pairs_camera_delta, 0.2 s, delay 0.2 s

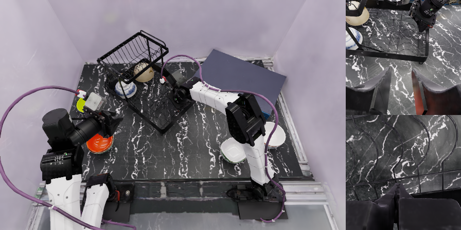R 26 -31 949, -26 19 95, 77 -55 32, 0. L -195 3 661, 55 -55 63, 83 47 -31, 31. Camera 850, -2 -51 -86

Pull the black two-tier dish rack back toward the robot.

R: position x=+46 y=+30 z=-25 rotation rx=-6.2 ry=+4.9 rz=-2.8 | L: position x=+0 y=+0 z=+0 grip=-1
